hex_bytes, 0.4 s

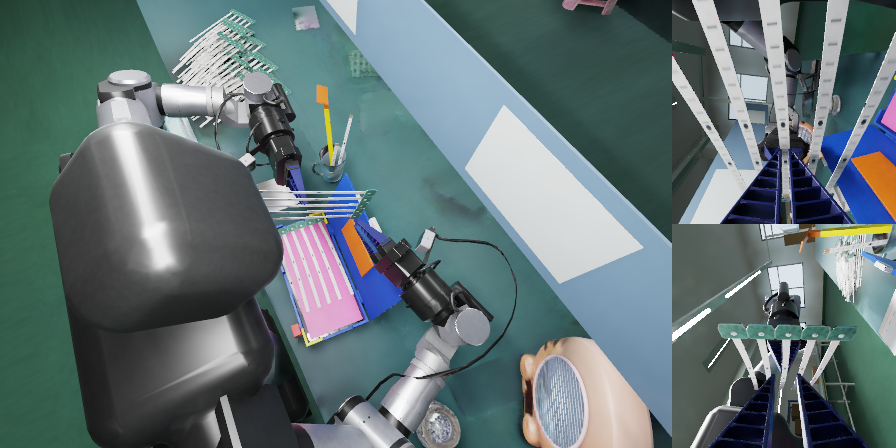R 51 646 298, -62 -13 78, -15 99 4, 24. L -70 624 342, 36 10 -93, -18 98 3, 9. Camera 969, 0 91 42, 100 0 0

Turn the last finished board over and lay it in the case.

7F080C96980B819830C13807800804800800800FFF
